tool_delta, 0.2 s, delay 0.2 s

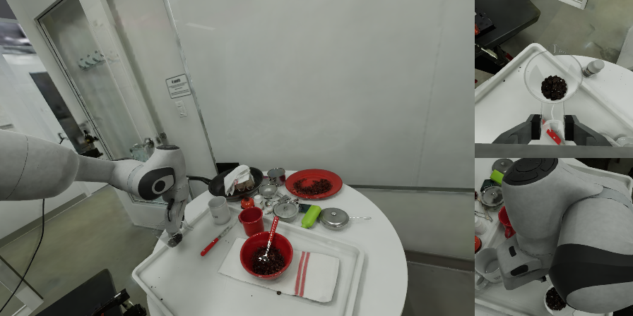R -306 420 540, -20 98 -1, -7 -1 100, 25. Camera 568, -9 38 92, 97 22 0

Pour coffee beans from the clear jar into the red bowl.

R455459433501466510493
